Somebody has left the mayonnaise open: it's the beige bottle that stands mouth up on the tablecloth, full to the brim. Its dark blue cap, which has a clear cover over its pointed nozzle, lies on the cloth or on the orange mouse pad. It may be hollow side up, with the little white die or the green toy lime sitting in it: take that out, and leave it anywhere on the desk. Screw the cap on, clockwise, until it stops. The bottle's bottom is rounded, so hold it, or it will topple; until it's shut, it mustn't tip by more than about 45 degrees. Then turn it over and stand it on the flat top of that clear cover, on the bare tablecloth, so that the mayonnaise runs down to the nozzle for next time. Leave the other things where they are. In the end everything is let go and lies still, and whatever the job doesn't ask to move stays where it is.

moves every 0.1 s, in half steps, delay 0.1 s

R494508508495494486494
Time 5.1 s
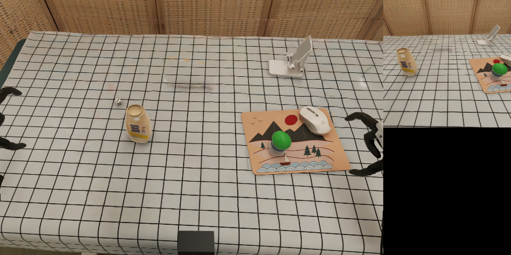C556 R587636331439571534498455589104e616565255 L403628344540574554492444583103e384563260

R488516519491488473494
R482518524489486472494
R483520522489486472500
R483520522487486470494
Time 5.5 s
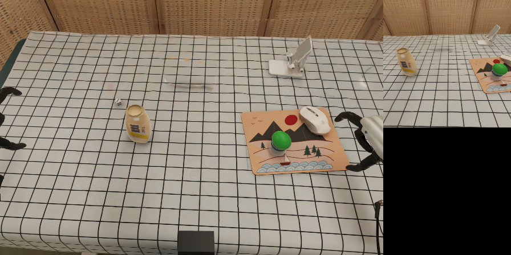C556 R584640335451583525483462591097e616561259 L403628344540574554492444583103e384563260

R485520524487486470500
R483520522489486472494
R483520522487486470500
R482518524487486470494
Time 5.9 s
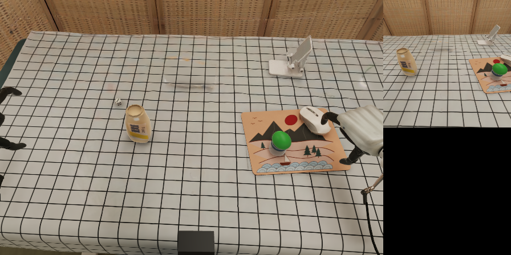C556 R582645339469594514466476591087e615556267 L403628344540574554492444583103e384563260

R483514522491488473500
R488510513494492485500
R489508512494494488496
R493508512494494485500
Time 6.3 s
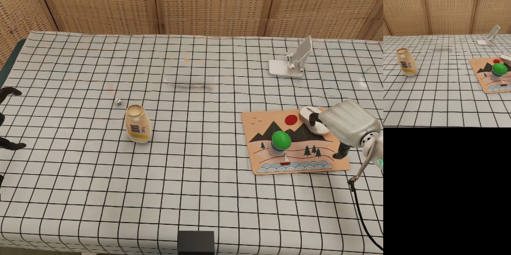C556 R579648343485599506456488589080e612553273 L403628344540574554492444583103e384563260

R489508512494494488500
R492508511495494486500
R494506505496496492500
R492506504496496495500
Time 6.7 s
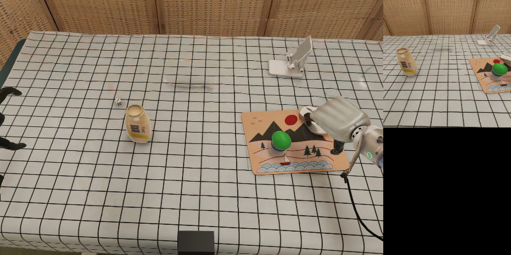C556 R578649345495600503452495587077e610551277 L403628344540574554492444583103e384563260

R495510506496494489500
R494506505496496492500
R496504502
hold
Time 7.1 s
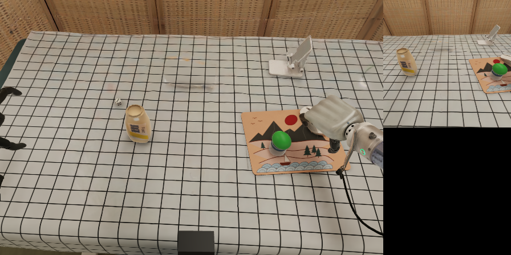C556 R577650346500600500449500586077e609551280 L403628344540574554492444583103e384563260

hold
hold
R469502504
R440504510
R434502510
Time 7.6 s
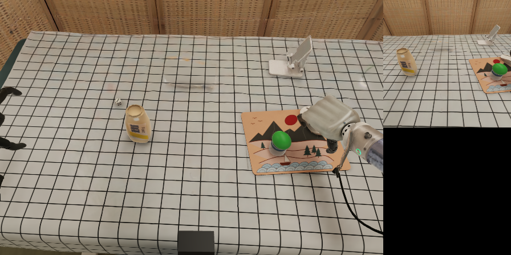C556 R574651346502600500449501586077e607551282 L403628344540574554492444583103e384563260

R440502512
R443504512
R443504509
R465502506
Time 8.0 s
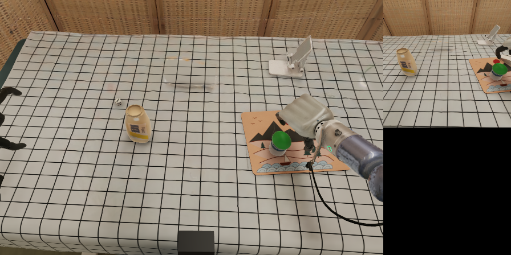C556 R562652349501600500449501586077e603555287 L403628344540574554492444583103e384563260

R479512504
R488520503
R490522503
R493516502
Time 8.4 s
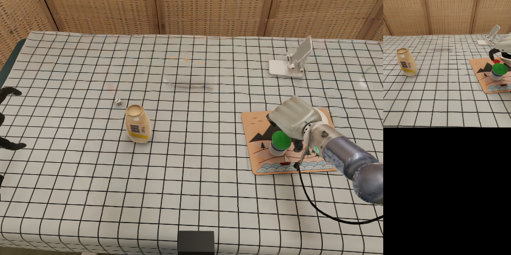C556 R558655349500600499449501586077e600558289 L403628344540574554492444583103e384563260

R494512501
R499512502
R500512503
R500514500
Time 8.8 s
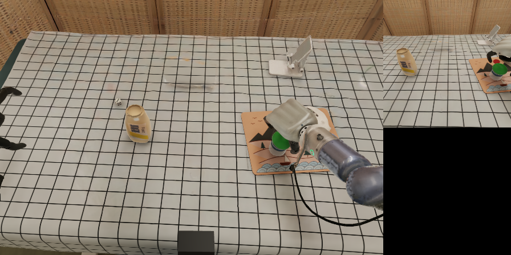C556 R557658349500600500449500586077e599561290 L403628344540574554492444583103e384563260

R500514500
R500510500
hold
hold
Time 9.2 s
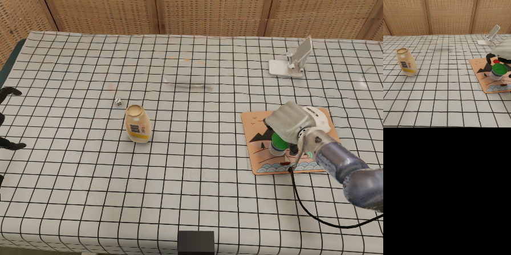C556 R557660350500600500449500586077e599563290 L403628344540574554492444583103e384563260

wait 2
R500504500
R500508500
R501510498
R501510498
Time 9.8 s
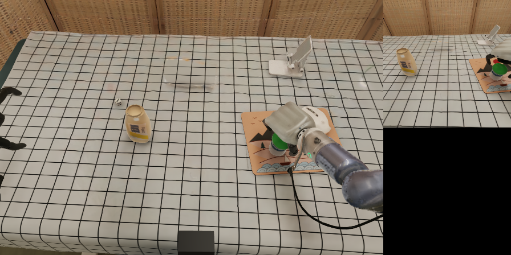C556 R557661350500600500449500586076e598564290 L403628344540574554492444583103e384563260

R500512500
R500512500
R498510499
R500512497
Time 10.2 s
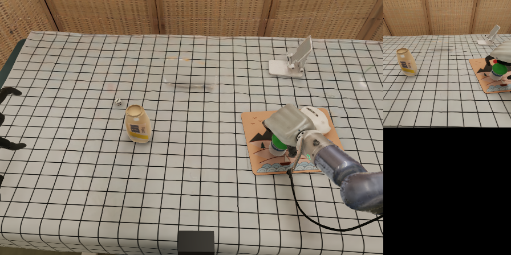C556 R557663350500600500449500586076e598566289 L403628344540574554492444583103e384563260

R500500500
R500500500500500500500
hold
hold
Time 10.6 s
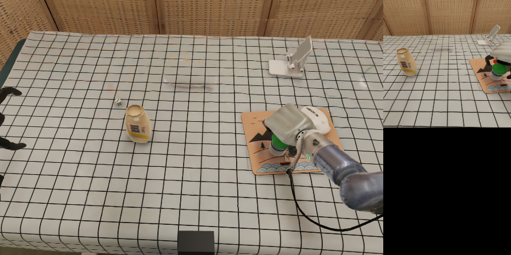C556 R557663351500600501449499586076e598566290 L403628344540574554492444583103e384563260

R500494497
R500488497
R500488500
R502492504
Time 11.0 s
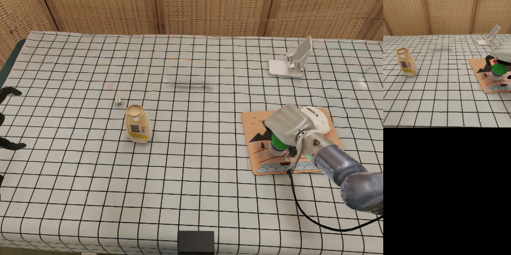C556 R557662350500600500449500586076e598566289 L403628344540574554492444583103e384563260

R499496504500500500460
R498496503500500500460
R499498502502500501460
R500498503502500501460
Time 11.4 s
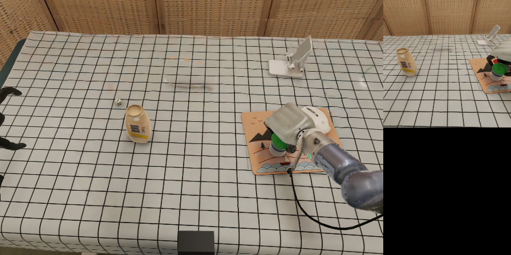C556 R557662350500600500449500586047e598565290 L403628344540574554492444583103e384563260

R500498503500500500460
R500498503500500500460
R500474500
R500450500
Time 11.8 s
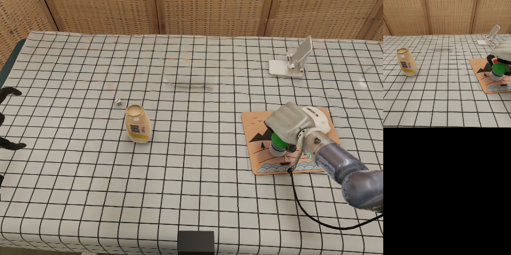C556 R557661350500600500449500586047e598564290 L403628344540574554492444583103e384563260

R499460504
R502486504
hold
hold
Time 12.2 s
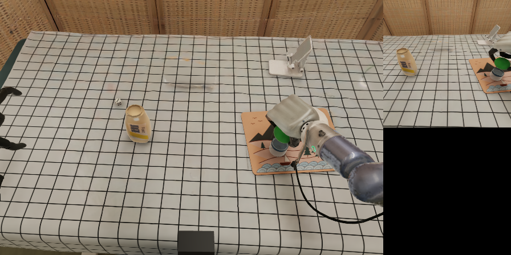C556 R557655351500600501449499586047e599560291 L403628344540574554492444583103e384563260

R470500503
R441500505
R422500506
R425502506
R425502506
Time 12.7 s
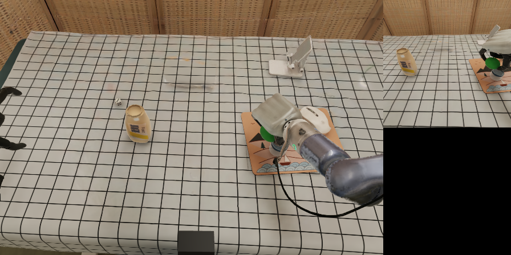C556 R547655352501600501449500586047e593562295 L403628344540574554492444583103e384563260

R428500506
R440516507
R454528508
R463532502
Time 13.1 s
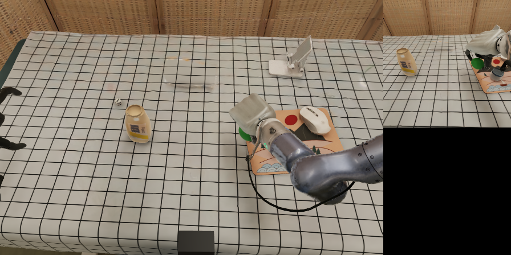C556 R534657353500600501449500586047e584567299 L403628344540574554492444583103e384563260

R470524503
R480516503
R486514502
R489514502
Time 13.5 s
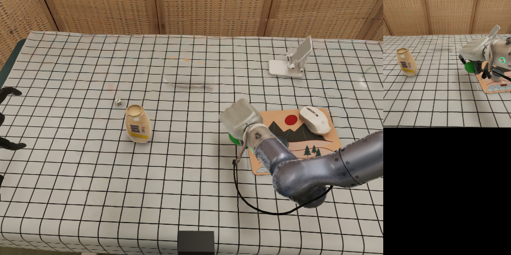C556 R529662353500600500449500586047e579572300 L403628344540574554492444583103e384563260

R489514502
R489512502
R489512502
R489514502
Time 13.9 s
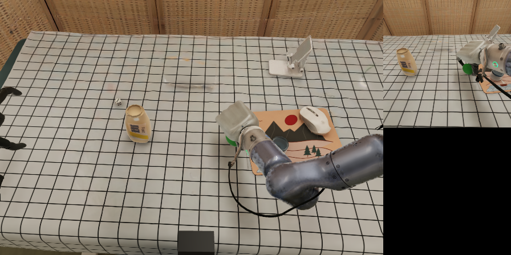C556 R527664354500600501449500586047e577574300 L403628344540574554492444583103e384563260

R489514502
R493508500
R496502499
hold
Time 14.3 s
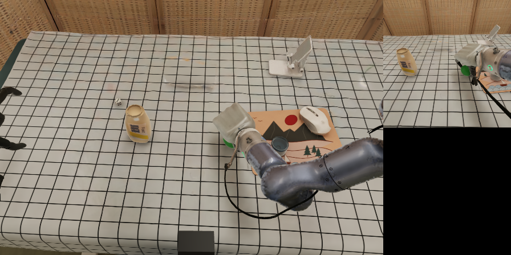C556 R526666354500600500449500586047e575576300 L403628344540574554492444583103e384563260

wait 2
R499504502
R500508500
R500510500
R501512498
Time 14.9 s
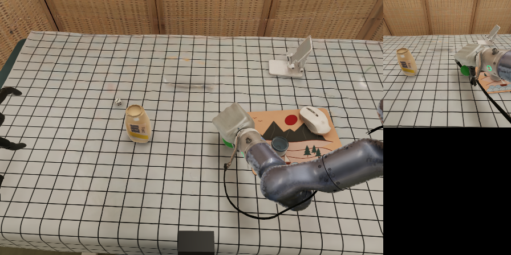C556 R525667354500600501449499586047e575577300 L403628344540574554492444583103e384563260

R501512498
R500512497
R501512498
R501512498
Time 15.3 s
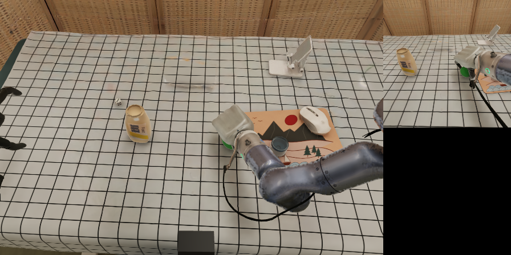C556 R525669354500600501449499586047e574578299 L403628344540574554492444583103e384563260

R500500500
R500500500500500500490
hold
hold
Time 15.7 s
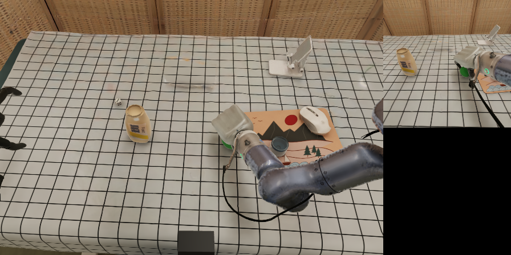C556 R525669355500600501449499586047e574578299 L403628344540574554492444583103e384563260

R501502498500500500524
R501502498500500500524
R501500498500500500519
R502500501500500500506
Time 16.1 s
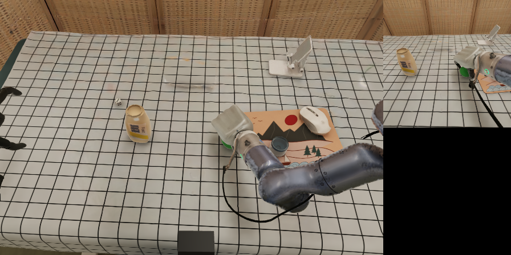C556 R525669355500600502449498586056e574578299 L403628344540574554492444583103e384563260

hold
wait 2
R500474500
R500450500
R499430504
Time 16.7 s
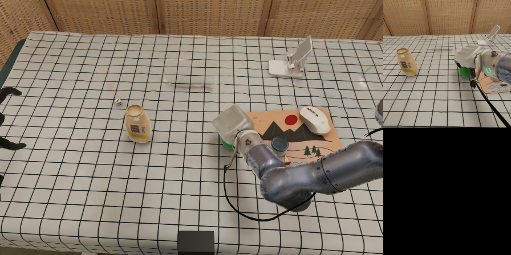C556 R525666354500600501449499586057e575576300 L403628344540574554492444583103e384563260

R499426504
R499454504
R500482503
R500498497
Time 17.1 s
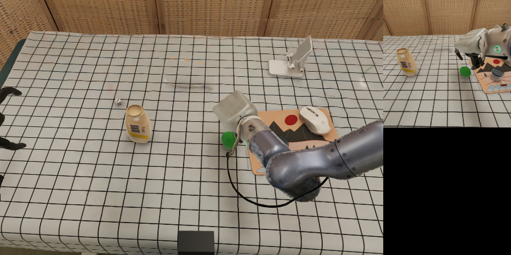C556 R525655355500600502449498586057e578568302 L403628344540574554492444583103e384563260

hold
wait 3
R528504496
R557508491
R575512487
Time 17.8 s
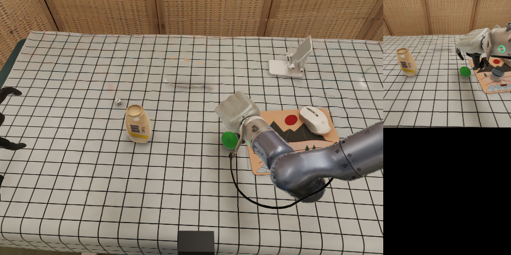C556 R528656354499600502449498586057e580568301 L403628344540574554492444583103e384563260

R571510486497500498500
R571510486
R571508489
R572512484
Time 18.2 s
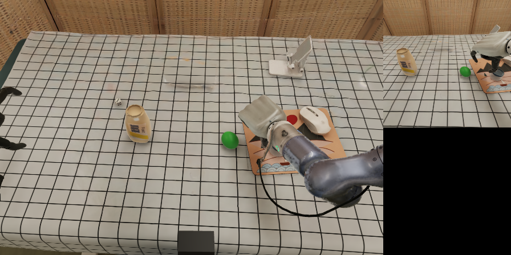C556 R542657352499600501449499586057e590565297 L403628344540574554492444583103e384563260

R574514486
R566514490
R545526494
R525542497
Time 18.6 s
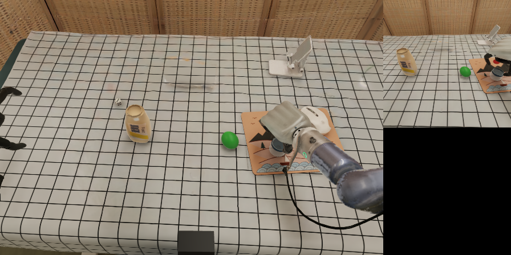C556 R555660350499600501449499586057e597564291 L403628344540574554492444583103e384563260

R510540493
R502528494
R498514499498500499460
R501506498498500499460
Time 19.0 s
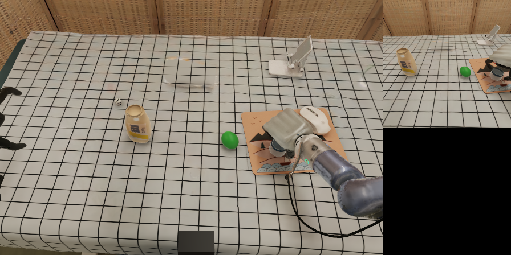C556 R557666349500600500449500586050e597568290 L403628344540574554492444583103e384563260

R501502498498500499463
R501502498500500500463
R500502500500500500463
R500464500
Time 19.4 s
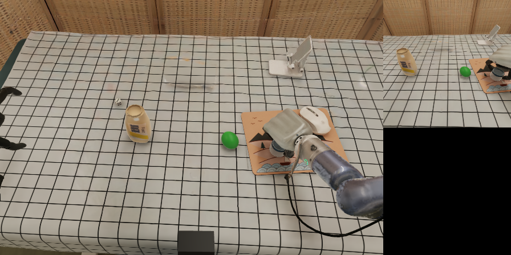C556 R557666349500600500449500586043e597568290 L403628344540574554492444583103e384563260

R501428498
R501442506
R504480505
hold
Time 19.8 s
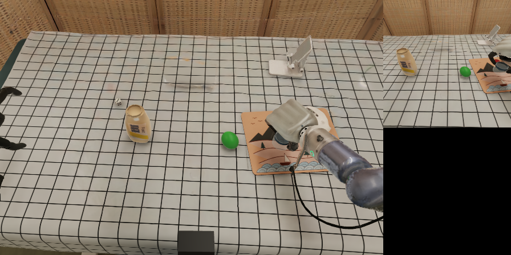C556 R557657349500600500449500586043e599560291 L403628344540574554492444583103e384563260

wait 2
R490474500493506512490 L525496504499506492500
R480448503486514525490 L550492510499512482500
R479432511484516528490 L563492513500516480495
R478434509484516528490 L562492512500516480495
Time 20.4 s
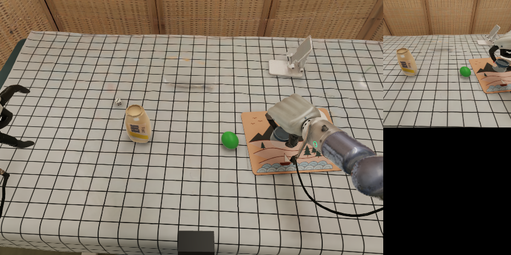C556 R555651349488599493455501589043e600554290 L409627345549571551492445583103e385563262

R480434507485516526490 L562494512500518480495
R478436506484516528490 L562492512500516480500
R477438507484516528490 L563494513500516480500
R475440506485516526490 L564492511499516479500
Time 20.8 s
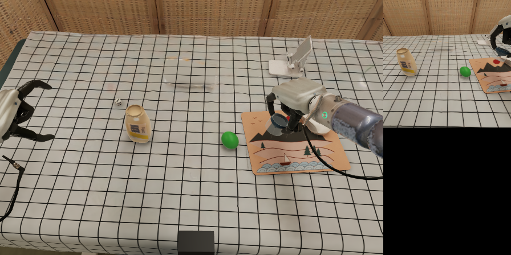C556 R550638350467593484466504594043e600540289 L421625347564562545493446584098e386564265

R462454507485516526490 L562492512500516480495
R454470508484516528490 L563492513500516480495
R446480509483516529490 L563492513500516480495
R448482513485518529490 L563490513500516480500
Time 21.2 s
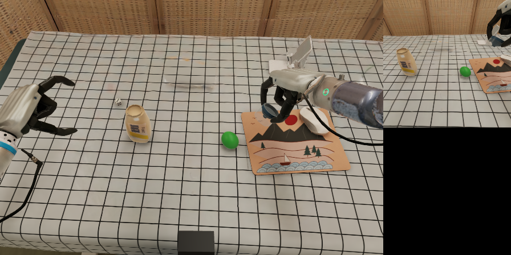C556 R542630351447582479476510597043e599534289 L434624350578551537494448585091e388567270

R443482512485516529490 L562492512500516480500
R441484508484516528490 L563492513500516480500
R442484511484516528490 L563492513500516480495
R440486510484516528490 L563492513500516480495
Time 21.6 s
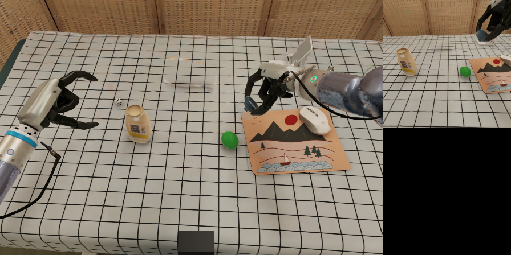C556 R531627353428566478486517598043e596533292 L446622352588538528495449586088e391571275

R443486509483516529490 L563492513500516480500
R441484508484516531490 L564492511501516478500
R443484509485516529490 L564492511501516478495
R441486508484516528490 L564492511500516480494
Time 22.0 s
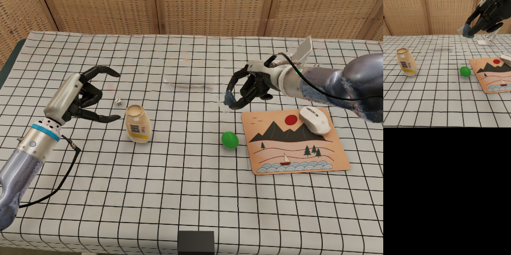C556 R519624355414547481493526596043e593536295 L458620354596524517497450586083e396576280

R442484511483516529490 L564490511500516480495
R440484510483516529490 L564490511500516480500
R441486508485516529490 L560492510502516481500
R441486508485516529490 L557492511502516481500
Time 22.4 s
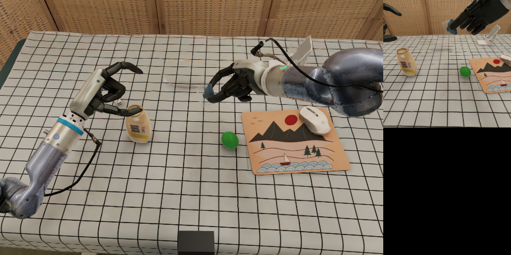C556 R508621356404526488498537593043e590539298 L471618357599509506499450587076e404582285

R444486510484518528490 L545494507501510486500
R444486510484518528490 L532494504502506491500
R458488506490510520490 L534496501
R479494504494506511490 L543498500
